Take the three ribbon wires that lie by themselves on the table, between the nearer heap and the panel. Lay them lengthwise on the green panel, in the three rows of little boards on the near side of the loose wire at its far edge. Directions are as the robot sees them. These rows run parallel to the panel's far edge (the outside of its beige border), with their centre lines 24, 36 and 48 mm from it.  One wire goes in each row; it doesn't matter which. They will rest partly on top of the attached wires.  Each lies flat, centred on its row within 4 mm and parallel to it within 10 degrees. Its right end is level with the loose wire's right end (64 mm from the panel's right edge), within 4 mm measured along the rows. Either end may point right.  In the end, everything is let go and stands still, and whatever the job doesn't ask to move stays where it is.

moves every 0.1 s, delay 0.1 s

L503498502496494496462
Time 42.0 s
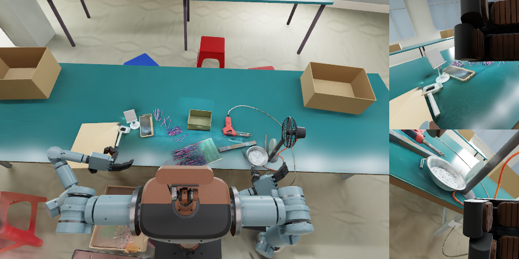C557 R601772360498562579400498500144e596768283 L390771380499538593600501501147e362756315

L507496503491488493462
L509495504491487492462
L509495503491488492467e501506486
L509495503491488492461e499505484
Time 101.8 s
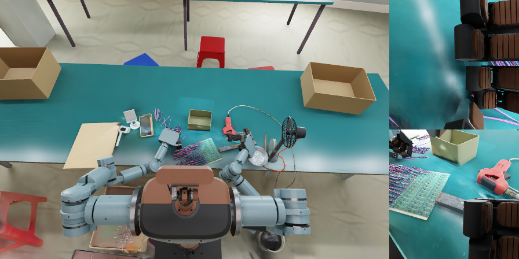C557 R565773409424558530435439454144e587767305 L476803420496600499496501600000e400750338

L495501497499498500500
L489501495499496500500
L490501496500497500500
L490501495500497500500
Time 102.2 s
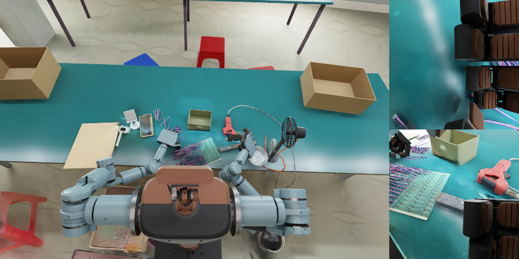C557 R565773409424558530435439454144e587767305 L473803419497600498493501600000e399752336

L487501494500496500500
L490501495
L490502495499498500500
L488501494500496500500
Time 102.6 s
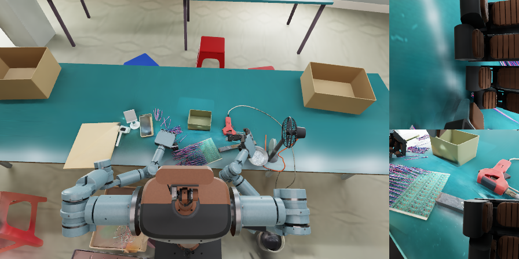C557 R565773409424558530435439454144e587767305 L469803417497600498489501599000e396753334

L490501495500497500500
L490502495499498500500
L488501494500497500500
L491501494
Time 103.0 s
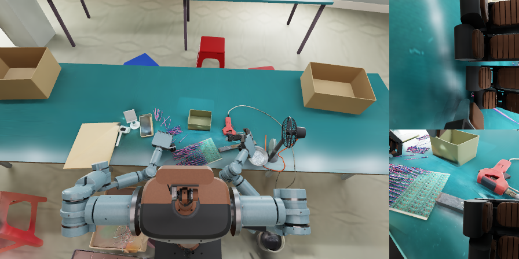C557 R565773409424558530435439454144e587767305 L464803415497600498484502599000e393754332

L491502493500498501500
L489501492500497501500
L491501494
L492501493499498500500
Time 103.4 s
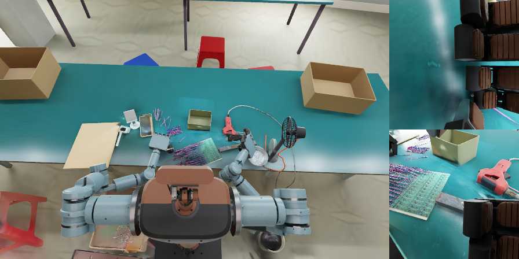C557 R565773409424558530435439454144e587767305 L460803412497600498481501598000e391755330

L490501491
L492502493500498500500
L491502493
L491501490500498500500
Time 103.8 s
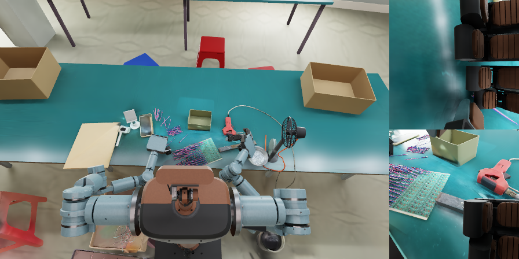C557 R565773409424558530435439454144e587767305 L456803409497600498477501597000e388756328

L492501492
L493501492
L491501490500499501500
L493502492
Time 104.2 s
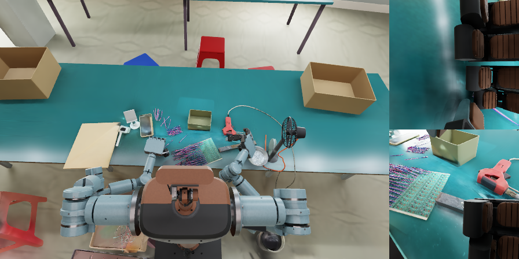C557 R565773409424558530435439454144e587767305 L453803405497600498476501597000e385757326

L493501492499499500500
L491501489499498500500
L493502491
L494501491
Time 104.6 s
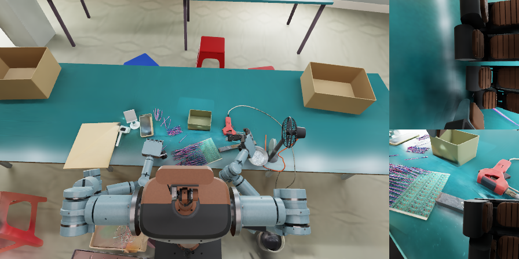C557 R565773409424558530435439454144e587767305 L450803402497600498474502596000e382758323

L492501489500499501500
L493502490
L494502490
L492501489500499500500
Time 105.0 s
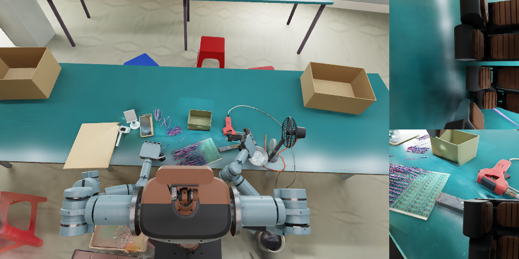C557 R565773409424558530435439454144e587767305 L448803398497600498473501596000e380758321

L493501490
L494502491
L494501491
L495501492
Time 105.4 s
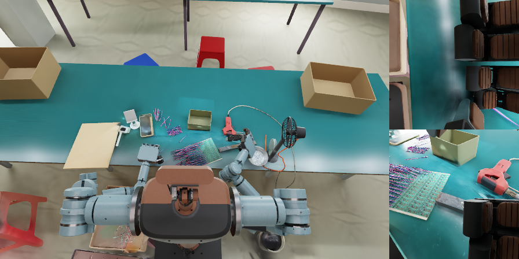C557 R565773409424558530435439454144e587767305 L445803393497600498472501596000e377758319

L496502493
L496502493500499500500
L496501494
L496501494
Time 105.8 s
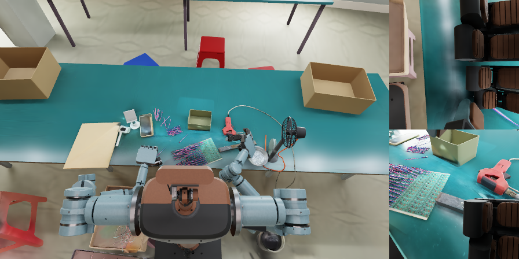C557 R565773409424558530435439454144e587767305 L443803391498600498471501596000e376758317

L496501494
L497501495
L497501496
L498501497
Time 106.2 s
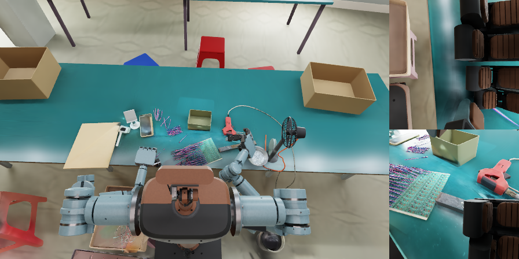C557 R565773409424558530435439454144e587767305 L442803388498600498471501596000e374758316

L498502497
L498501496
L497501496
L498501497
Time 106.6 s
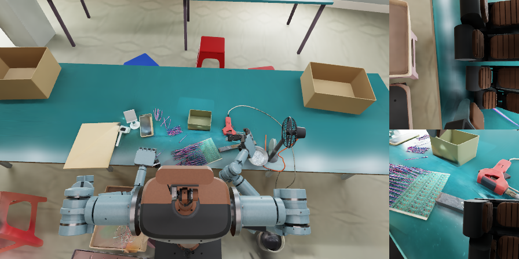C557 R565773409424558530435439454144e587767305 L441803387498600498471501596000e373758315

L498501498
L498501497
L498501497499499501500
L498501498
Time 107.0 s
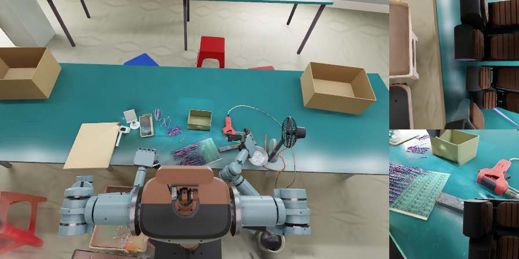C557 R565773409424558530435439454144e587767305 L441803386497600498470501595000e373758315

L499501498
L499501497
L498501497
L498501498
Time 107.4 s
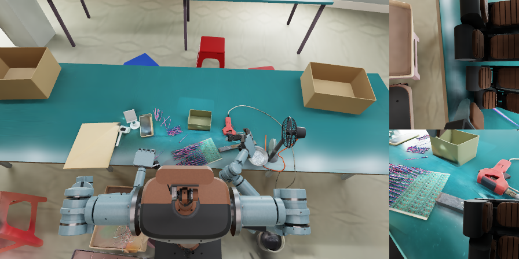C557 R565773409424558530435439454144e587767305 L440803386497600498470502595000e373758314

L498501498
L498501497
L499502498
hold
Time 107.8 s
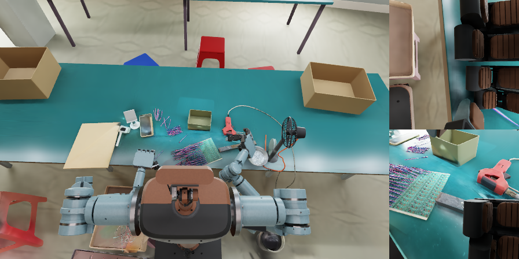C557 R565773409424558530435439454144e587767305 L440803385497600498470501595000e372758314

hold
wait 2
L502492502
L504484505
L505489508
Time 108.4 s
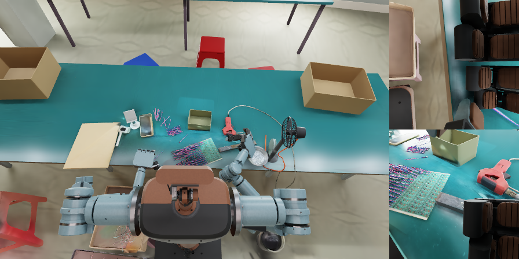C557 R565773409424558530435439454144e587767305 L440802385495600496470502595000e373758314

L506496508
L505499507
L504499506
L504499505
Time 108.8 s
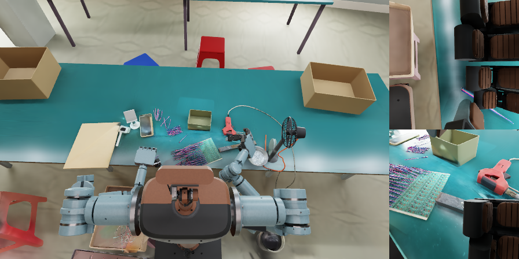C557 R565773409424558530435439454144e587767305 L442800388496600496470503595000e374758316

L504499505
L504500505
L503500504
L502499503
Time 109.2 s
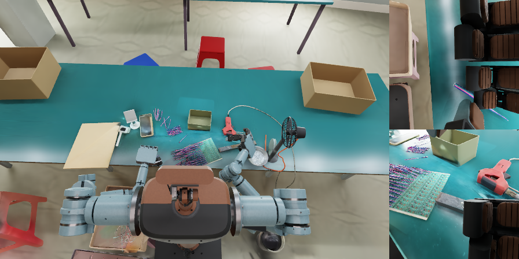C557 R565773409424558530435439454144e587767305 L444800390496600496470503595000e376758317

L502499503
L503500503
L502500503
L502500503
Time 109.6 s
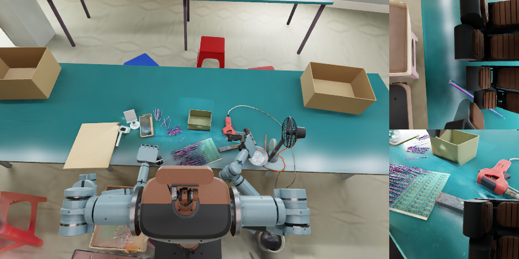C557 R565773409424558530435439454144e587767305 L445800391496600496470503595000e377758318

L502499502
L501499502
L501500502
L502500502
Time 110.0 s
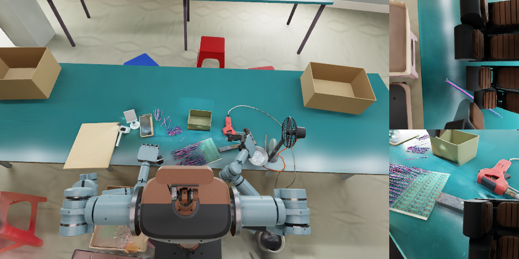C557 R565773409424558530435439454144e587767305 L446800392496600496470502595000e378758319

L501500502
L501500502
L501500502
L502499502
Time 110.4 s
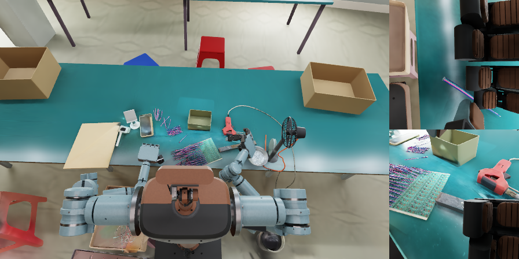C557 R565773409424558530435439454144e587767305 L446800392496600496470502595000e378758319

L502499502
L501500502
L501500501
hold
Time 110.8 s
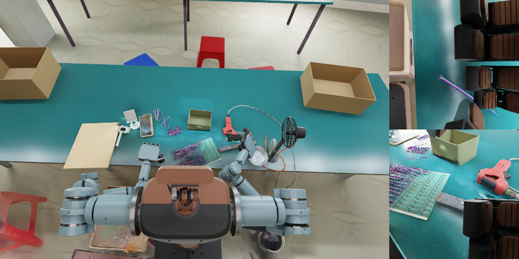C557 R565773409424558530435439454144e587767305 L447799393496600496470502595000e379759319

hold
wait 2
L500501500
L500502500
L500502499
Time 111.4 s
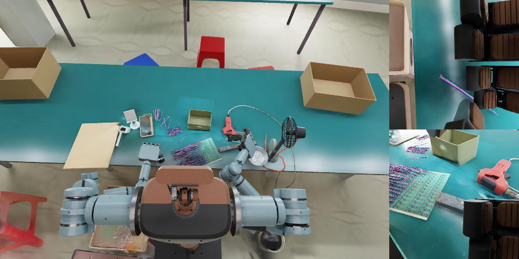C557 R565773409424558530435439454144e587767305 L447800393496600496470503595000e379759319

L501502499
L501503500
L500503500
L500502499
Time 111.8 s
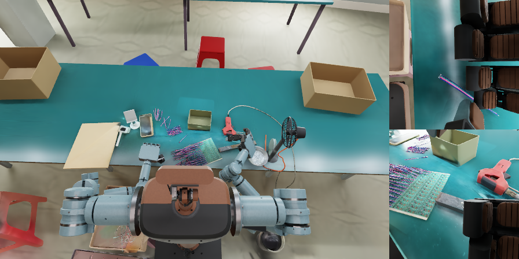C557 R565773409424558530435439454144e587767305 L447800394496600496470502595000e380759319

L501502499
L501502499
L500502500
L500503500
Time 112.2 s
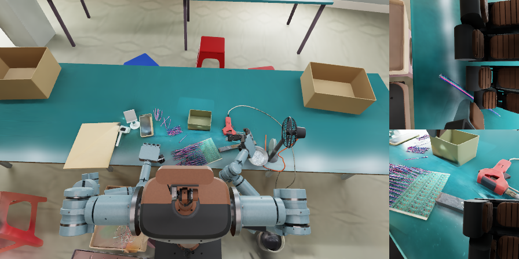C557 R565773409424558530435439454144e587767305 L447801394496600496470502595000e380759319

L500503500
L500503500
L500502500
L500502500
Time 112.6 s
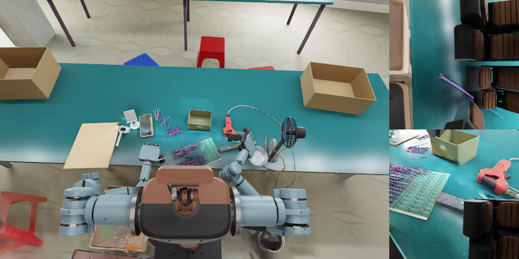C557 R565773409424558530435439454144e587767305 L447802394496600497470502595000e380759319

L500502500
L500502499
L500502499
L500502500
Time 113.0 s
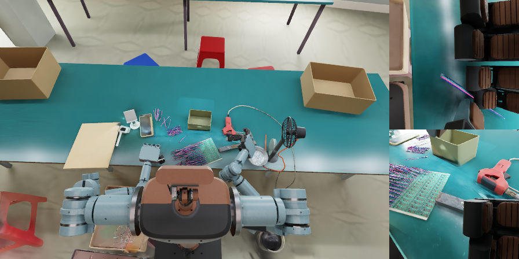C557 R565773409424558530435439454144e587767305 L447803394496600497470502595000e380759319

L500502500
L500500500
hold
hold
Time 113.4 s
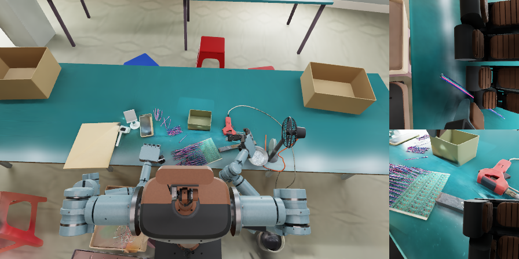C557 R565773409424558530435439454144e587767305 L447803394496600497470502595000e380759319

hold
L500502500
L500502500
L496501496
L493501492
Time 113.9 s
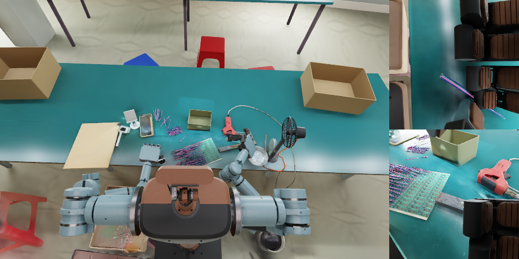C557 R565773409424558530435439454144e587767305 L447803393497600497470502595000e380759319

L492501490
L491501490
L491501490
L492501491
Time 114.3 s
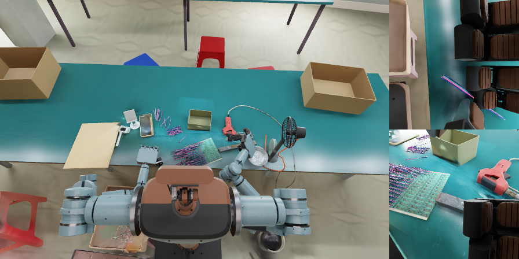C557 R565773409424558530435439454144e587767305 L444803389497600497470502595000e376759317

L495501494
L495501494
L494501493
L495501494
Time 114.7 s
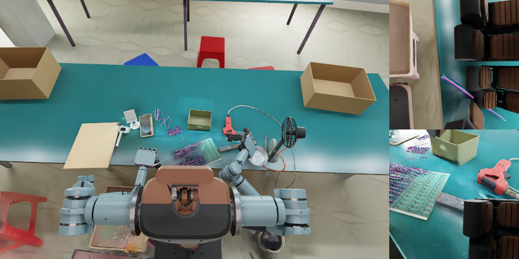C557 R565773409424558530435439454144e587767305 L441803386497600497470502595000e374758315

L495500495
L495500494
L495501494
L496501496
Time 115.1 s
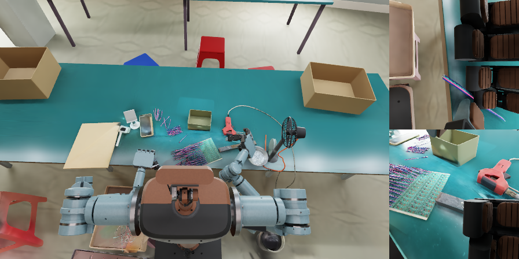C557 R565773409424558530435439454144e587767305 L439803384497600497470502595000e372758314

L496501496
L496501496
L497501496
L497500497
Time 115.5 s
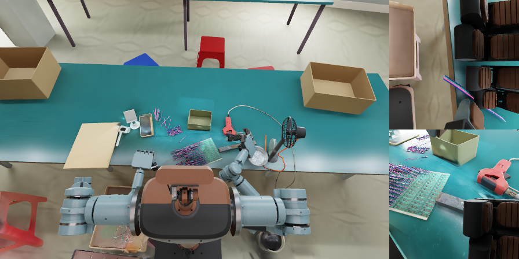C557 R565773409424558530435439454144e587767305 L438803383497600497470502595000e371758313

L497501497
L497501497
L498500498
L498500498
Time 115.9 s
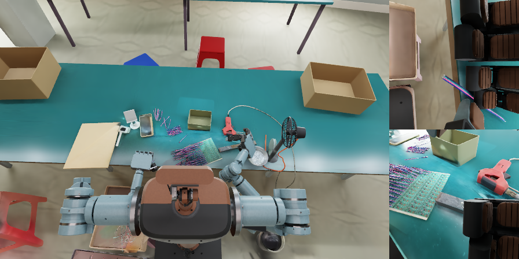C557 R565773409424558530435439454144e587767305 L437803382497600497470502595000e370757312

L498501498
L498501498
L498500498
L498500498
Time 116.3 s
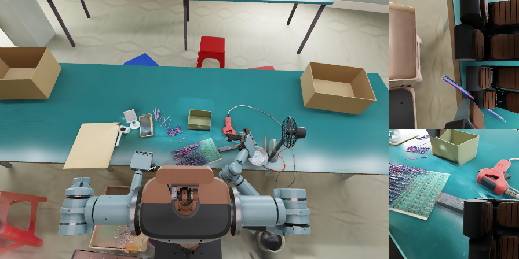C557 R565773409424558530435439454144e587767305 L437803381497600497470502595000e369757312

L498501498
L498501498
L498500498
L498500498
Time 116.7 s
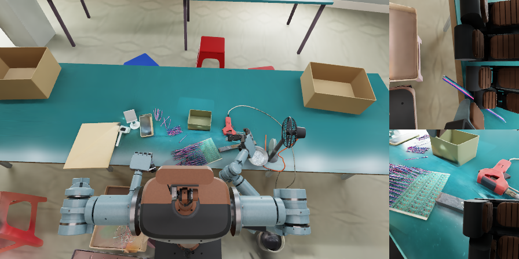C557 R565773409424558530435439454144e587767305 L436803380497600497470502595000e368757312

L498501498
L498500498
hold
hold
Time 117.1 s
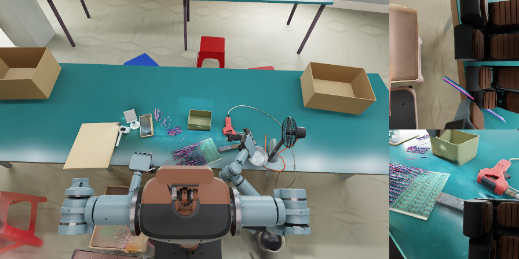C557 R565773409424558530435439454144e587767305 L435803379497600497470502595000e368757311

hold
hold
L500495500
L500489500
L500491500501500500500
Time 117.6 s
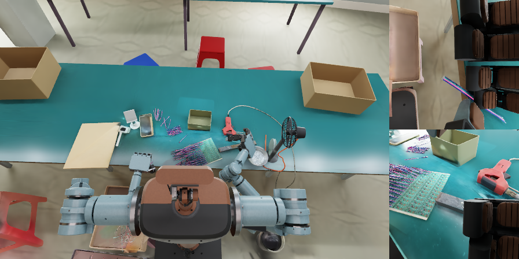C557 R565773409424558530435439454144e587767305 L435802379496600496470502595000e368757311

L500495500502499501500
L500497499502498501514
L501497499503499501506
L500497499504498502500
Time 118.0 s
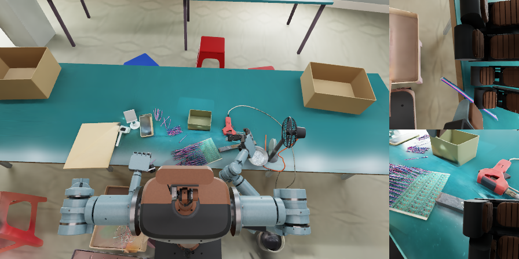C557 R565773409424558530435439454144e587767305 L435800379494600500469498595006e369758311

L500498499504497503500
L501498499505497503505
L501498499506497503505
L500498498506497504505
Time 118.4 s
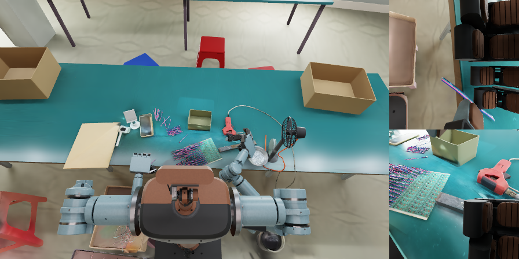C557 R565773409424558530435439454144e587767305 L435799378489599507465489593005e373760309

L500498497507496505500
L501498497508496505500
L501498497509496505500
L500498497510494506507
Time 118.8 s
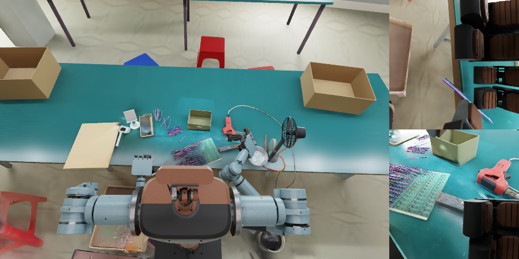C557 R565773409424558530435439454144e587767305 L434798377481597517461476589007e378763307

L500499497510494507507
L502499498508496505508
L501499498507496504506
L500499498507496505500
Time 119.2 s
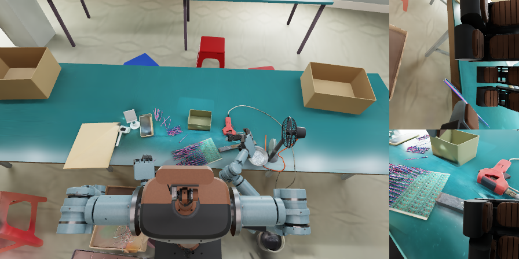C557 R565773409424558530435439454144e587767305 L434797376471591529457461581016e387765305

L501499498505497504500
L501500498505497503505
L501499498506497504505
L500499498506497505500
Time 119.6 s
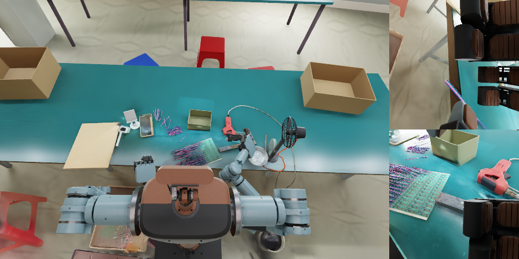C557 R565773409424558530435439454144e587767305 L434797375462585536456449574020e394766303

L500500498507496504500
L500500499504498502500
hold
hold
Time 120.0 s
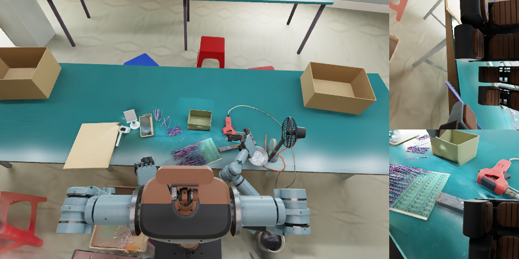C557 R565773409424558530435439454144e587767305 L434796375458582540455444569020e399767303

hold
hold
L497503497500499500500
L495505495
L494505495499499500500
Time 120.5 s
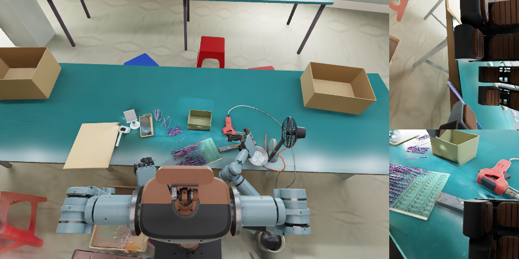C557 R565773409424558530435439454144e587767305 L433797374458582539455444569021e399767302

L496503497
L497504498500499500500
L496505498
L496504497
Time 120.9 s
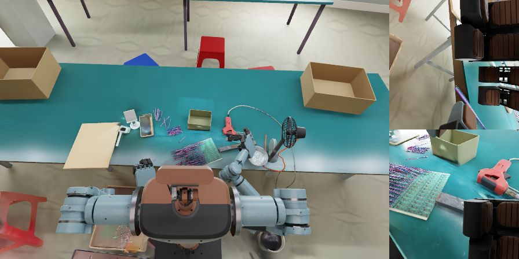C557 R565773409424558530435439454144e587767305 L432799373458582539454444569021e399767301

L496504498500499501500
L496504499
L497503500
L498503500
